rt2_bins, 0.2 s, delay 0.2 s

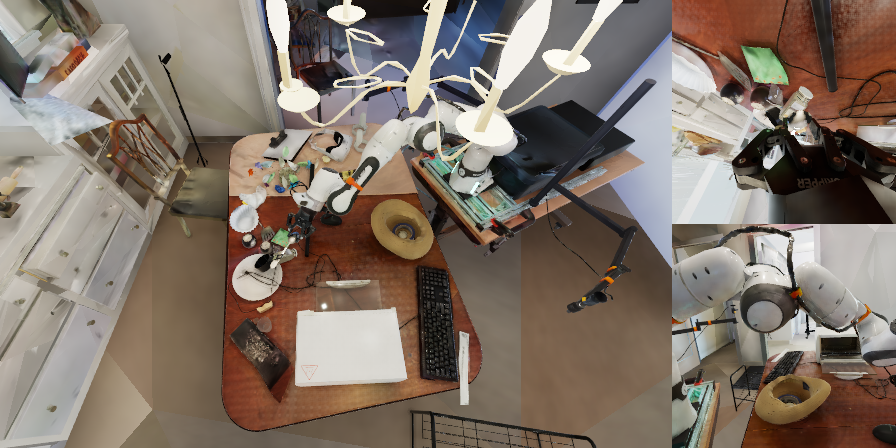R 886 -73 119, 65 22 -73, -54 80 -24, 44. Camera 991 578 1195, -24 -49 -84, -90 43 0

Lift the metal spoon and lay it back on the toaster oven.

0 128 128 128 128 128 128 244
